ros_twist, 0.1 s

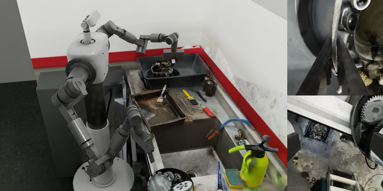R 400 -436 132, 25 -1 -97, 60 -78 16, 94. L 508 600 128, -4 20 -98, -98 -17 0, 5. Camera 502 -1558 1305, -9 82 -56, 99 11 0

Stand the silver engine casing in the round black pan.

right_twist: {linear: {x: 0.000, y: 0.000, z: 0.000}, angular: {x: 0.00, y: 0.00, z: 0.00}}
right_gripper: {position: 0.094}
left_twist: {linear: {x: 0.002, y: 0.005, z: -0.096}, angular: {x: 0.00, y: 0.00, z: 0.00}}
left_gripper: {position: 0.000}
